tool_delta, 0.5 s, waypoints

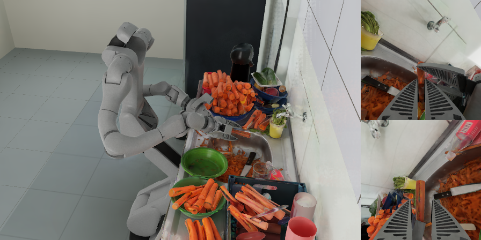R 277 1092 1486, 72 54 44, -25 79 -56, 50. L 238 1088 1508, 80 30 -52, -25 -62 -74, 14. Base. Camera 1344, 0 56 83, 100 0 0

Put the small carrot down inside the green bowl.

R501499502501501500450 L501500500500500500486 B500500500
